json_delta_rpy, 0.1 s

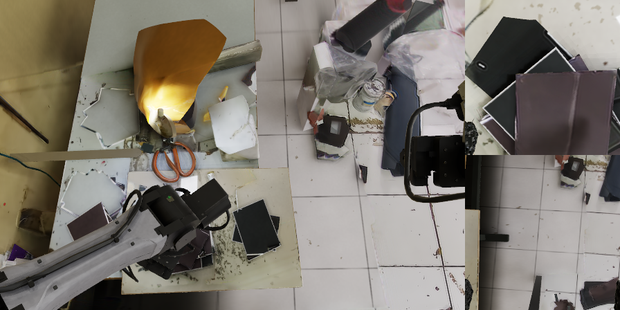R 271 -348 305, 46 3 -89, 1 -100 -2, 94. L 206 92 65, 7 18 -98, 87 -49 -3, 94. Camera 74 -30 799, 40 -2 -92, -4 -100 0

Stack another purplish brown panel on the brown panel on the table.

{"left": {"position": {"x": 0.1, "y": 0.3, "z": -4.4}}}
